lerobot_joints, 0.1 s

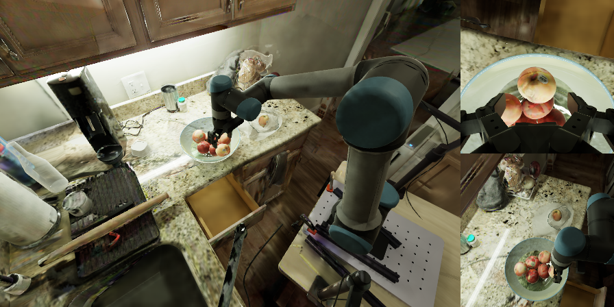R joints -183 -71 99 -119 -90 181, 591 101 138, 0 1 -100, 8 100 1, 80. Camera 153 578 832, 41 -49 -77, -77 -64 0
{"j1.pos": -183.3, "j2.pos": -70.9, "j3.pos": 99.4, "j4.pos": -118.5, "j5.pos": -89.8, "j6.pos": 181.4, "grip.pos": 94}

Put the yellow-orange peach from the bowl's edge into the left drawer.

{"j1.pos": -183.3, "j2.pos": -68.9, "j3.pos": 101.6, "j4.pos": -122.7, "j5.pos": -89.8, "j6.pos": 181.4, "grip.pos": 94}
